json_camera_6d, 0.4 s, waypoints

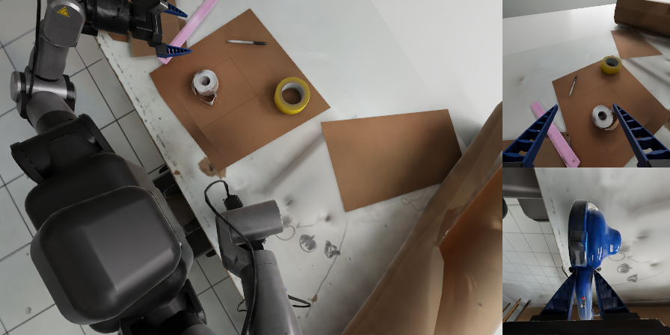R -1 210 759, 0 36 93, 86 -48 18, 32. L -187 -380 736, 81 -7 58, 14 99 -7, 101. Camera 933, 0 -7 -100
{"right": {"position": [-0.001, 0.210, 0.759], "rotation": [-0.514, -0.801, 0.306, 0.858, -0.481, 0.181], "gripper": 0.032}, "left": {"position": [-0.187, -0.380, 0.736], "rotation": [0.569, -0.144, -0.810, 0.143, 0.987, -0.075], "gripper": 0.101}}

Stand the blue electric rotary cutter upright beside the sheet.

{"right": {"position": [0.006, 0.208, 0.771], "rotation": [-0.584, -0.753, 0.303, 0.811, -0.554, 0.187], "gripper": 0.000}, "left": {"position": [-0.187, -0.380, 0.736], "rotation": [0.569, -0.144, -0.810, 0.143, 0.987, -0.075], "gripper": 0.101}}
